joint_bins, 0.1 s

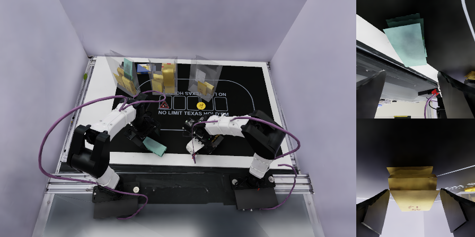R joints 50 104 56 -46 21 -80, 248 -159 27, 24 -29 -93, 76 65 0, 86. L joints -26 93 62 -61 9 -70, 207 144 82, -9 -12 -99, 72 -70 2, 86. Camera -147 67 933, 48 -6 -88, -8 -100 2

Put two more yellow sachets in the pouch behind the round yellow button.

128 129 128 129 128 127 242 128 128 128 128 128 128 254
